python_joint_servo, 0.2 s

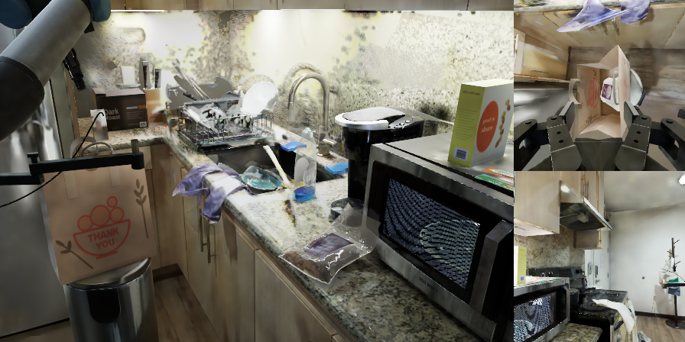R joints -108 -57 34 -90 -93 57, 132 779 405, 17 35 -92, 27 -92 -30, 57. Camera 262 -442 580, 27 89 -36, 96 -29 0
arm.servo_j([-1.893, -0.996, 0.600, -1.571, -1.621, 0.990])
arm.gripper.move(0.057)

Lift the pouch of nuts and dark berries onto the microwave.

arm.servo_j([-2.062, -1.122, 0.751, -1.655, -1.571, 1.045])
